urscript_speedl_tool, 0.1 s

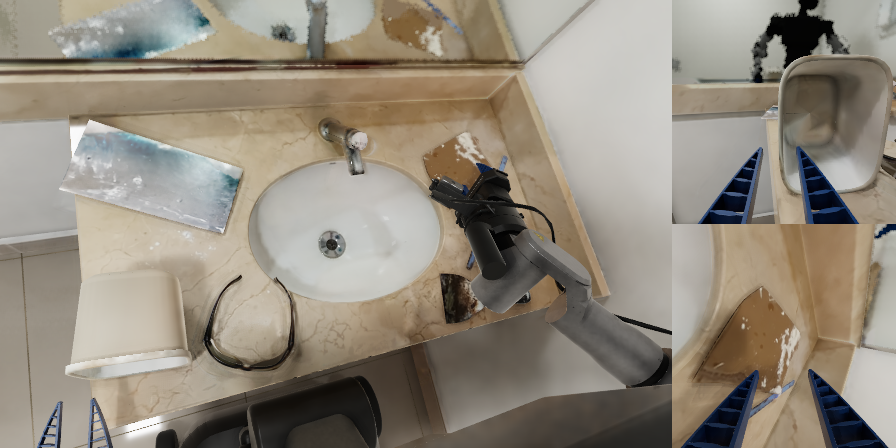R 484 646 343, 20 57 80, 14 -82 55, 49. L -147 635 -63, -9 -9 99, 100 -2 8, 33. Camera 718, 28 91 31, 96 -29 0

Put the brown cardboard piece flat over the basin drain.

speedl(in_tool([0.000, 0.000, 0.000, 0.00, 0.00, 0.00]), a=5) # right
rq_move(139) # right
speedl(in_tool([0.000, 0.000, 0.000, 0.00, 0.00, 0.00]), a=5) # left
rq_move(170) # left
